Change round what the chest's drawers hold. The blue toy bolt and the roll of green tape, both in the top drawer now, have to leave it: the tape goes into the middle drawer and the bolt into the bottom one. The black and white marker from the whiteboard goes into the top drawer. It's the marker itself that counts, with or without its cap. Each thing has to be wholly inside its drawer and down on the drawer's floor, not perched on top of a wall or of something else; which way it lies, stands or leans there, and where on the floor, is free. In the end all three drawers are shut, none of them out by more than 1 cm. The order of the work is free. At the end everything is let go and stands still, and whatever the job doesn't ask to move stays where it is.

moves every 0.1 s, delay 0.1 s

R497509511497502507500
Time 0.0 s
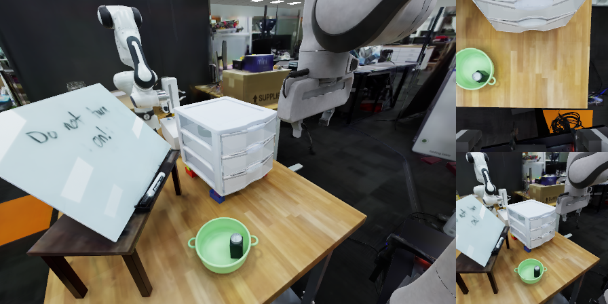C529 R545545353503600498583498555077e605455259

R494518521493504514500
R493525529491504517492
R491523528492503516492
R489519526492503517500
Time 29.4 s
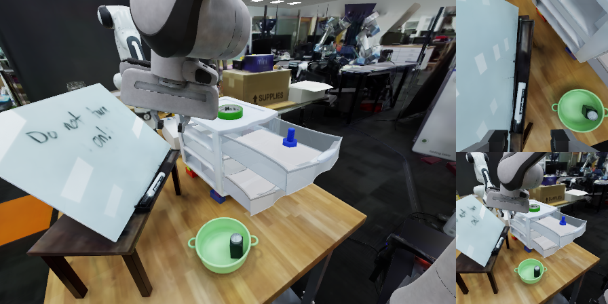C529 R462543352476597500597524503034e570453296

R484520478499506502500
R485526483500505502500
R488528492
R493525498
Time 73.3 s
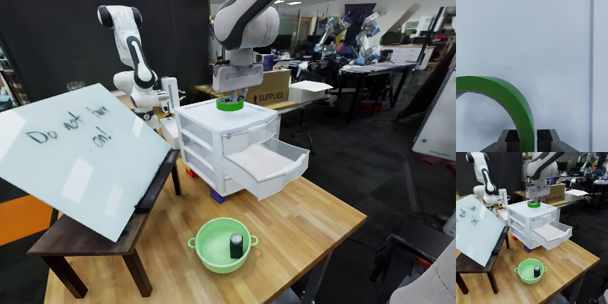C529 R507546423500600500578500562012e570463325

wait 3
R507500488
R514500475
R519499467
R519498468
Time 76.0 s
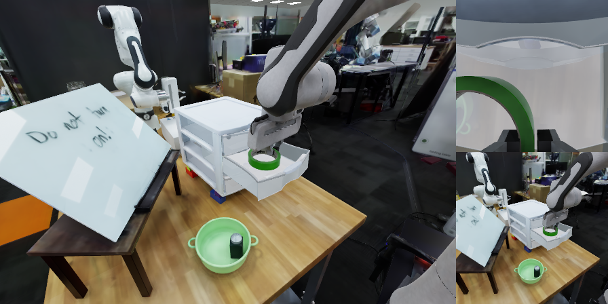C529 R531578382500600499578500563012e578453304

R500520502
R500511501
R500509501
R500509501
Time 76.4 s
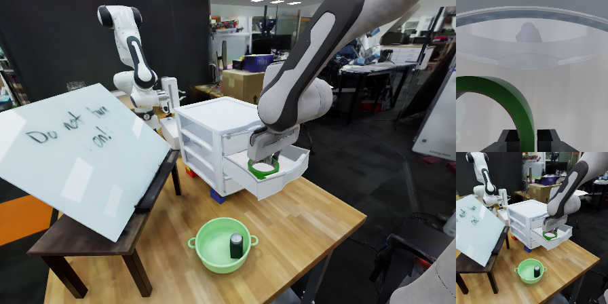C529 R531585382500600500578500563012e576455310

R500512501
R499510501
R499507501
R499507501
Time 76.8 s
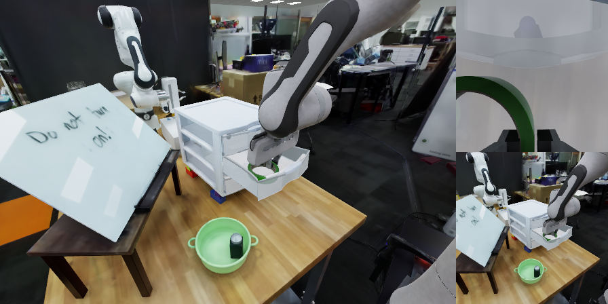C529 R531589382500600500578500563012e575456313

R500508501
R500507501
R499504501500500500521
R499501501500500500521
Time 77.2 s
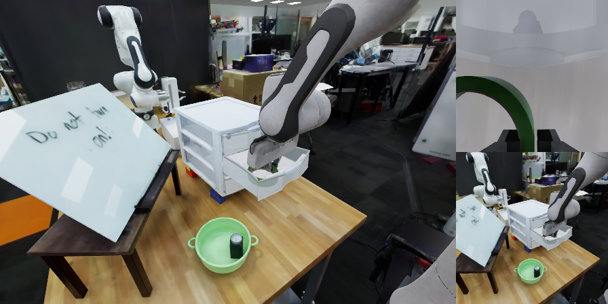C529 R532592382500600500578500563012e575457315

R499500501501501500520
hold
hold
hold
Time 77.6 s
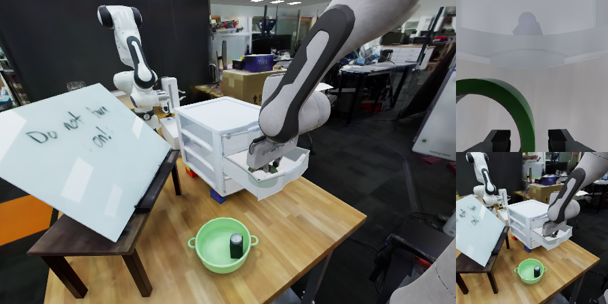C529 R531592382500600500578500562031e575457316

hold
hold
hold
hold
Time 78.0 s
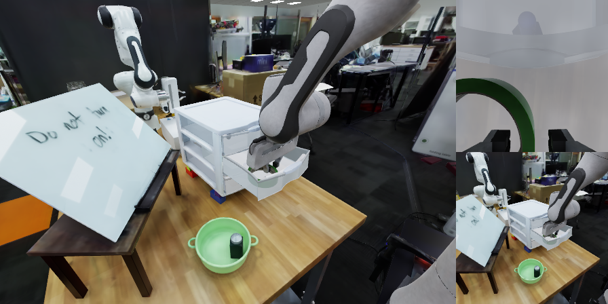C529 R531592382500600500579500562031e575457315

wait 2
R501476499
R502451498
R509446487496500506496
R514461478492500512500
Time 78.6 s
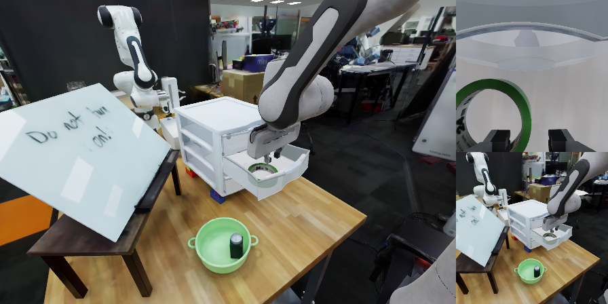C529 R532580382499600501579501562030e578454306

R519487475490500517490
R518493477491501518500
R516497475491501519489
R516497475491501519500
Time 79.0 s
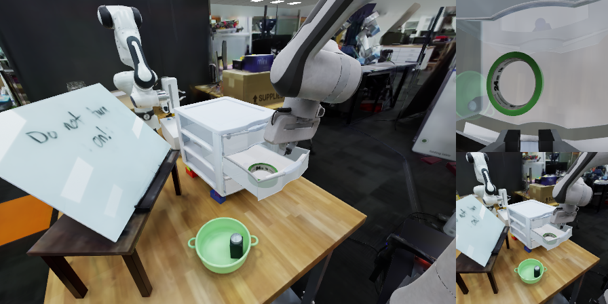C529 R539573372477596488577526559015e583450292

R516496475490501519490
R516495476491501519500
R515506479492501517492
R513515481493501515500
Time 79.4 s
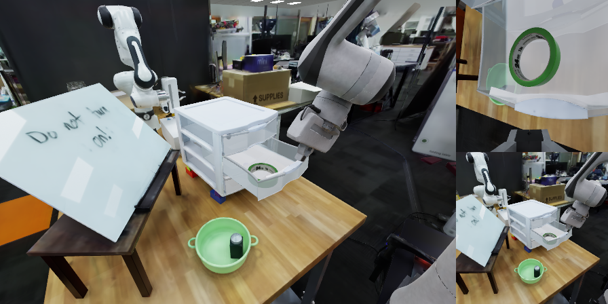C529 R546572362452585476568553552000e588450288

R505527492496500508500
R498530502500500503500
R487518514
R482505519
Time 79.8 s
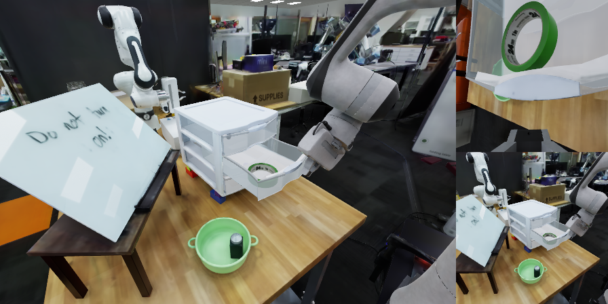C529 R548582359444579473563561549000e586451297

R480497526502502503500
R479499525503503504500
R477501527505505505500
R475499529506506505500
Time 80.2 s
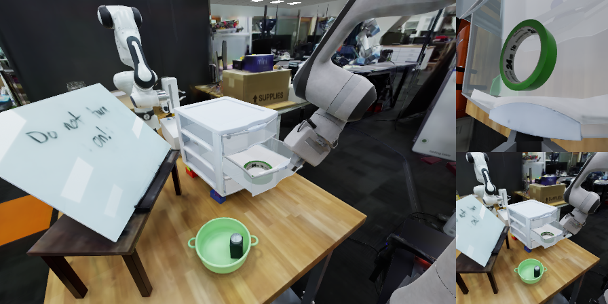C529 R540583369441578477562561549000e583453305

R474499530507506506500
R475499530506505505500
R484500518504503503500
R486500515503503503500
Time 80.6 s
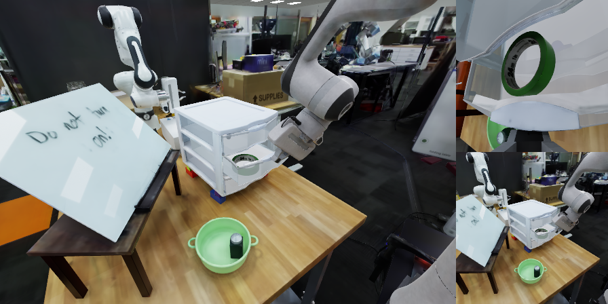C529 R531583380435575488562561549000e579455311

R487499516504504504500
R483499520504504504500
R489500512502502502500
R492500508502501502500
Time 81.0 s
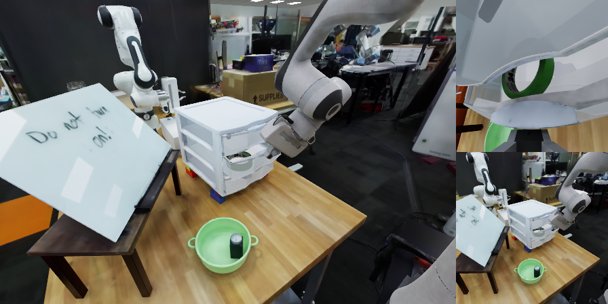C529 R526583386432573495562562548000e577456315

R492499509503501502500
R491499511503502502500
R492499509
R493499507501501502500
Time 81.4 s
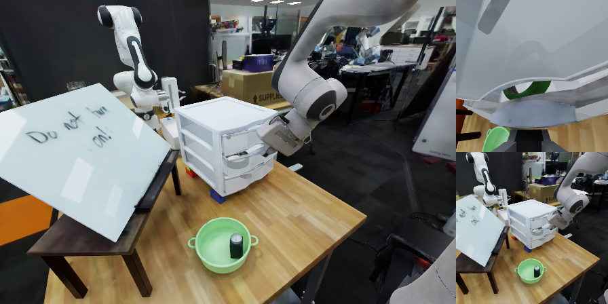C529 R524583389431572498562561549000e576457316

R493499507502501502500
R493499507502501502500
R494499506502502501500
R495499505
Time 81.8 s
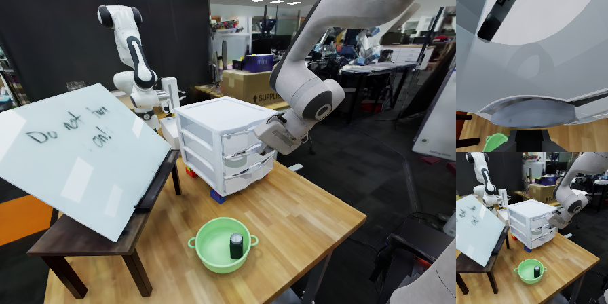C529 R522582392430571500562561549000e575458318

R496500503
R498500501
R498500501
R498499501
R498499501
R498499501
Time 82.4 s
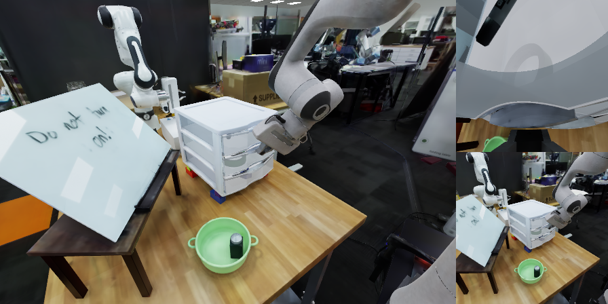C529 R522583392430571502563561549000e575458318

R498499501
hold
hold
hold
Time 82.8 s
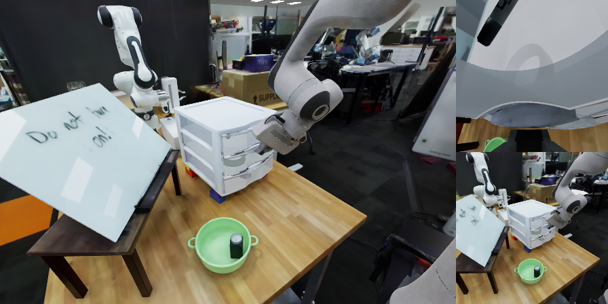C529 R521582393429571502562561549000e575458317

hold
R511491493500500501517
R521483486500500501517
R532469480500499500540
R534463479499499499540
R520476488499500499540
